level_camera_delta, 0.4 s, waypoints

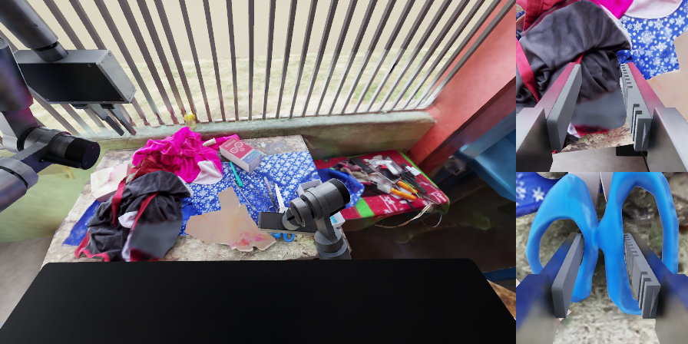R 83 591 220, 2 97 26, 100 0 -9, 24. L -334 273 353, 0 99 15, 100 0 1, 23. Base. Head 0 52. Camera 611, 0 78 62, 100 0 0

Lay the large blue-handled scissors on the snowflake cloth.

R502465542500497500476 L500500500500500500499 B500500500
